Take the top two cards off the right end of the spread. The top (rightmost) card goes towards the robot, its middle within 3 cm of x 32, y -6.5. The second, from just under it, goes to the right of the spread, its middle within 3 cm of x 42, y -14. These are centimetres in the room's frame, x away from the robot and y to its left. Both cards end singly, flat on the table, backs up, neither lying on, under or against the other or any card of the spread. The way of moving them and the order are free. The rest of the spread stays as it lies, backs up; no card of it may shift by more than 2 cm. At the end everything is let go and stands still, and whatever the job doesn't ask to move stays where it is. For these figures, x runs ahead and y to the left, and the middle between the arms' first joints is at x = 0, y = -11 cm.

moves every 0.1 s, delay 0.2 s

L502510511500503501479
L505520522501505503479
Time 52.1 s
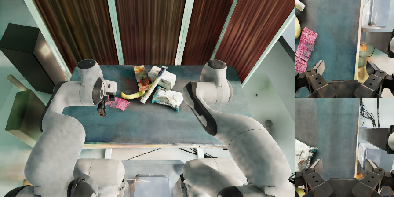C555 R563706373500600500500500400085e566622254 L441704374501600501501501400085e440621255

L507528530501506504482
L505516519500503503491
L503512516500503502478
L503515520501505503479
L506527528501507504483
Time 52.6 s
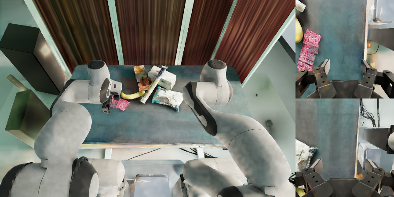C555 R563706373500600500500500400085e566622254 L443712383497600502494502400061e440617267

L504519519500504502492
L503514517501503502479
L503515519501505503479
L506527526501506504482
L505520518500503502490
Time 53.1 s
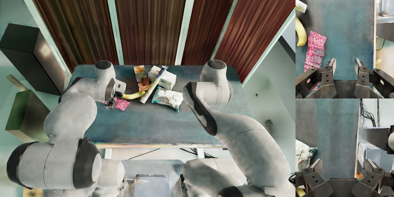C555 R563706373500600500500500400085e566622254 L445721392493600504485503401035e441614279

L503515517501503502478
L503516518501505503478
L506528526501506504479
L504521518500503503487
L502516516501504503500
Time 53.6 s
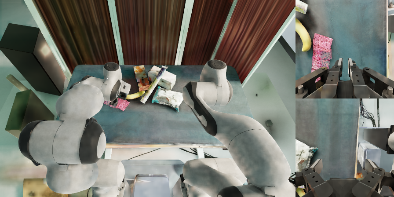C555 R563706373500600500500500400085e566622254 L448734404488599506475503403004e442614296

L502516517501505503500
L505529524501506503500
L504522517500503502500
L503517516501503503499
L503518516501505504499
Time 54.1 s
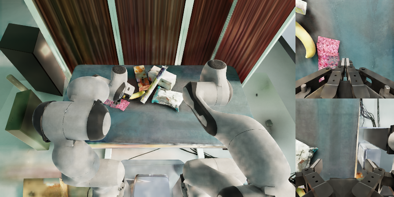C555 R563706373500600500500500400085e566622254 L449744412484598507468502405001e443616311

L505530522501506504499
L504523516500503502499
L502517514501503502499
L502519515501505503499
L505530517501506503499
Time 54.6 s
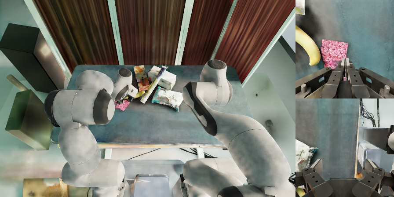C555 R563706373500600500500500400085e566622254 L451755420480597510460501408001e444622326

L503525514501504502499
L501514509501503502499
L500511505501502503499
L502517505500502502499
L502517506500502501499
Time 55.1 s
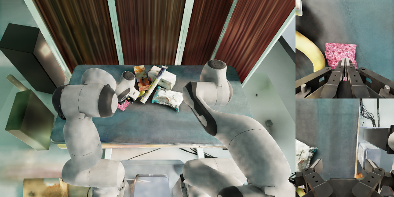C555 R563706373500600500500500400085e566622254 L452765425477596513454500411001e445626335

L500510506501502501499
L499506504
L501507503501501501499
L501508503
L500508504500501501499
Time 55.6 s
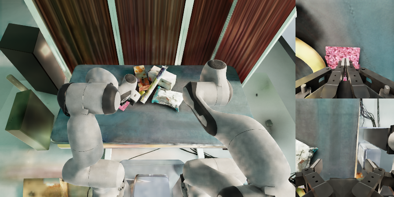C555 R563706373500600500500500400085e566622254 L453771427475596514451500413001e446630340

L501508503500502501499
L501505502
L500502502
hold
hold
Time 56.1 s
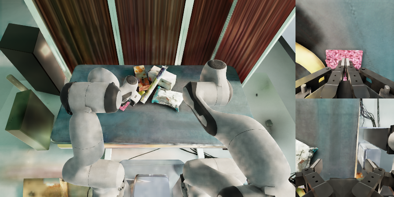C555 R563706373500600500500500400085e566622254 L453774428475596514449499414001e447632342

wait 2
L499505502
L498511504500502500499
L498513503
L500510502
L500504501
L501503501
L502503496
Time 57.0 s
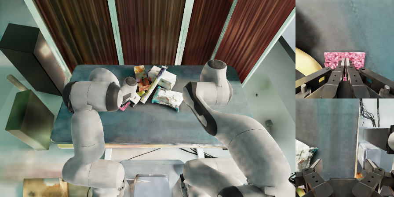C555 R563706373500600500500500400085e566622254 L453778429475596515448499415001e447634345

L505503493
L510503485
L513503480
L514503477
L514503478
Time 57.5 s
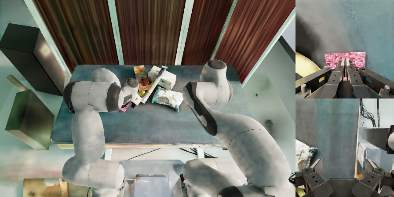C555 R563706373500600500500500400085e566622254 L455778426475596515448500415001e448633344

L513503479
L514503479
L513502478
L513502478
L513502478
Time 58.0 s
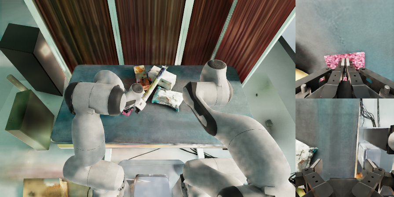C555 R563706373500600500500500400085e566622254 L462778416475596515448500415001e451630340

L513502479
L513502479
L513502478
L513502478
L513502478
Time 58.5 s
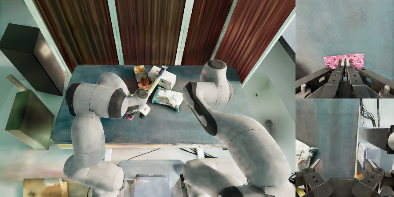C555 R563706373500600500500500400085e566622254 L469778406475596515448500415001e454628336

L513502478
L512502478
L512502477
L512502477
L512502477
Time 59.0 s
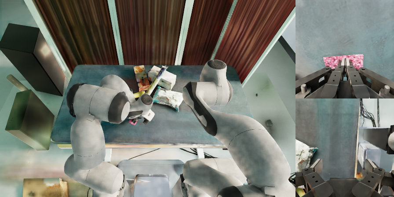C555 R563706373500600500500500400085e566622254 L476778396475596515447500415001e456626331

L511502477
L511502477
L511501477
L511501477
L511501477
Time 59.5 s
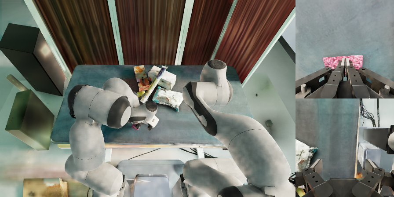C555 R563706373500600500500500400085e566622254 L482778386475596515447500415001e458624327

L510501477
L510501477
L510501477
L510501478
L505501486
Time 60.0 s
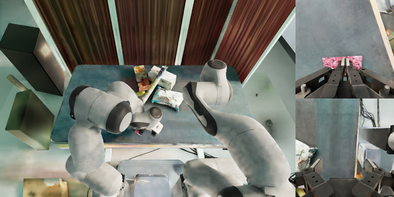C555 R563706373500600500500500400085e566622254 L487779376475596515447500415001e459623324

L504501489
L504501489
L503498490
L501495493
L497486501
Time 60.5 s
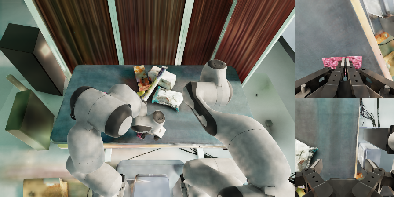C555 R563706373500600500500500400085e566622254 L491779370475596515447500415001e460622321

L496479505
L497484502
L498495499
L500503497
hold
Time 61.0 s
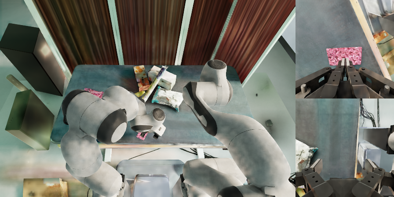C555 R563706373500600500500500400085e566622254 L490772370475596515448500415001e457619316

hold
hold
hold
L491500512500499500499
L483500524500498500499
L477500534500497500499
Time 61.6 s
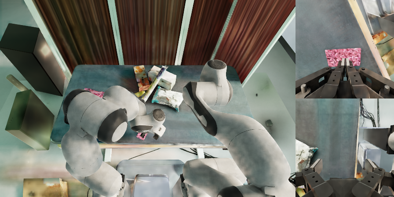C555 R563706373500600500500500400085e566622254 L490773370475596515448500415001e457619316

L486501524
L489501520
L486500524500499500499
L477501533500497500499
L483502524
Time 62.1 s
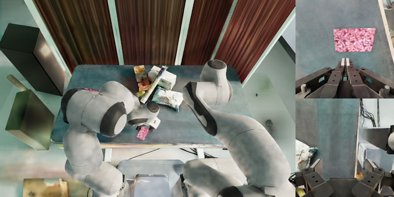C555 R563706373500600500500500400085e566622254 L481772383474596514451500413001e455620321

L488502520500499500499
L487500523
L479500533500498500499
L484501524
L488501521499498500499
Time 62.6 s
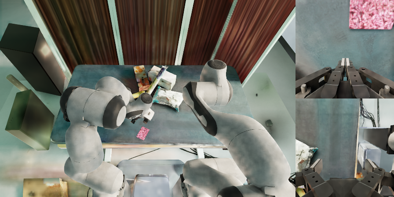C555 R563706373500600500500500400085e566622254 L472772396473595513455500411001e453622326

L486500524
L479500533500498500499
L483502524
L487502520500498500499
L486500524
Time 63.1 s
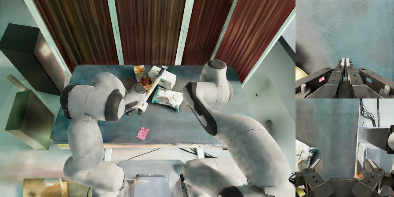C555 R563706373500600500500500400085e566622254 L462772409473596512458500409001e451625332

L480500532500498500499
L484501524
L489502517499499500499
L493500515
L490500517500499500499
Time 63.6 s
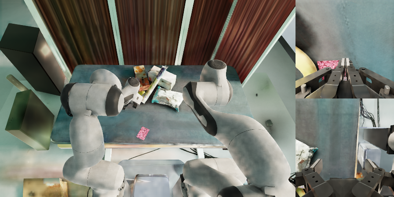C555 R563706373500600500500500400085e566622254 L455772421473596511461500408001e449629338

L491501513
L494501509500499500499
L496501508
L496501508
L495501507
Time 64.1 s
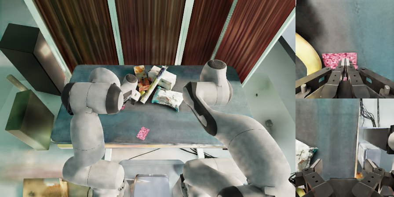C555 R563706373500600500500500400085e566622254 L451772427473596511463500407001e448631341

L495500507
L495500507499499500499
L497501505
L499501503
hold
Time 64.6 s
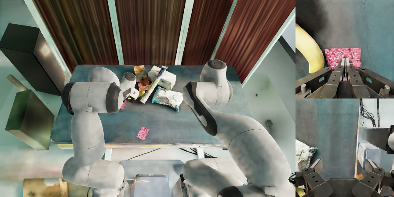C555 R563706373500600500500500400085e566622254 L448772430473596510464499407001e448632343

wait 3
L499508502500499500499
L499516504500497500499
L499518504500497500499
L500512503
L500503501
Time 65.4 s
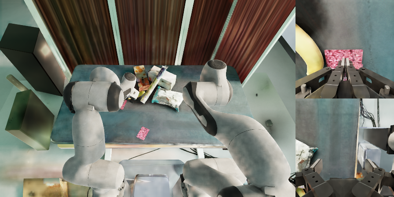C555 R563706373500600500500500400085e566622254 L448776431473596509467499406001e448634345

L500502501
L504503498
L508504496
L515504491
L519503486
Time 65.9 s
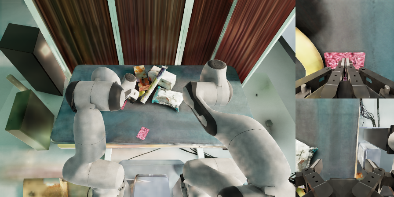C555 R563706373500600500500500400085e566622254 L449778431472596509467499406001e449636346

L521503484
L520503484
L519503486
L519503485
L521503485
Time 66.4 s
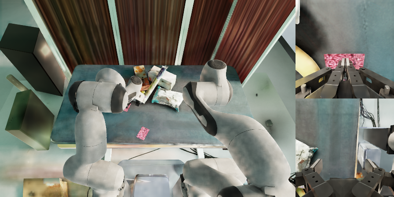C555 R563706373500600500500500400085e566622254 L459778425472596509467499406001e453634344

L521503486
L520503486
L520503486
L520502485
L521502486
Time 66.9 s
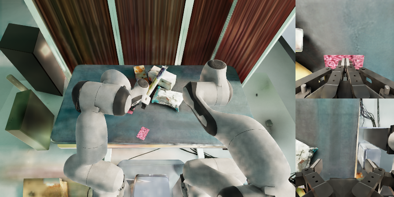C555 R563706373500600500500500400085e566622254 L468778420472596509467499406001e456633342

L520502486
L520502487
L520502486
L520502486
L520502486
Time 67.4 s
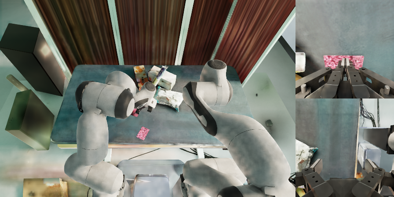C555 R563706373500600500500500400085e566622254 L479778414472596509467499406001e459632340

L520502486
L520502486
L520502486
L520502487
L520502487
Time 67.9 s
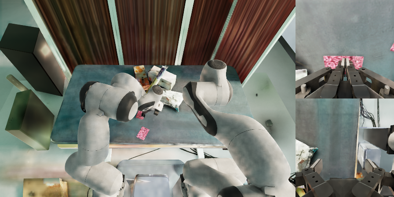C555 R563706373500600500500500400085e566622254 L489778408472596509467499406001e463632338

L520502487
L520502487
L520502488
L520502488
L520502488
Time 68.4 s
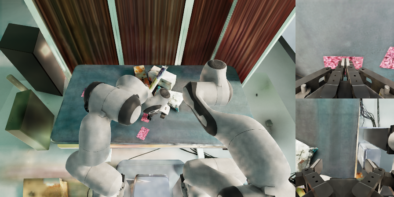C555 R563706373500600500500500400085e566622254 L499778402472596509467499406001e466632336

L520502488
L512502493
L510502495
L509501495
L508499495
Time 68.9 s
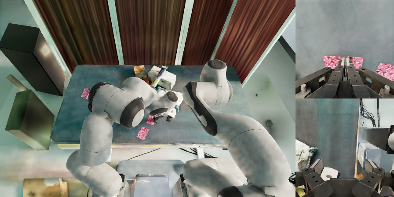C555 R563706373500600500500500400085e566622254 L508779397472596509467499406001e470632335

L504496497
L496487501
L494478500
L496484498
L499495497
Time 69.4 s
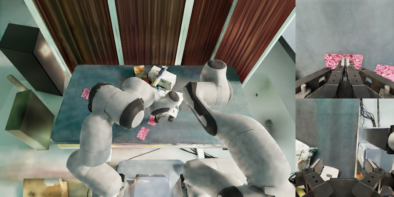C555 R563706373500600500500500400085e566622254 L509774396472596509467499406001e469631333

L500504499
L500503500
hold
hold
hold
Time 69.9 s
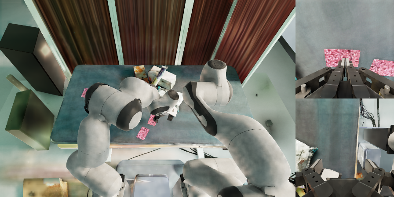C555 R563706373500600500500500400085e566622254 L509773396472596509467499406001e467629330

L492480499500500498526
L484460498499500496526
L476447495498500495540
L474452491498500495540
L475461488497500495540
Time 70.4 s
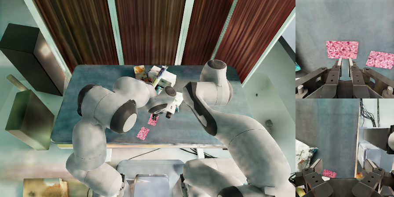C555 R563706373500600500500500400085e566622254 L503759396476597508467500405021e461623322

L473461488497501495540
L469459488498501495540
L468461487498500495539
L481480490498500497531
L495495497499500499523
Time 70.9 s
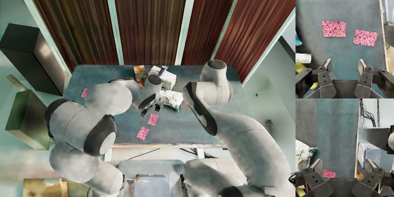C555 R563706373500600500500500400085e566622254 L489739390485599505467500405062e449615303

L505505500500500500515
L502503501500500500507
L499498501
hold
hold
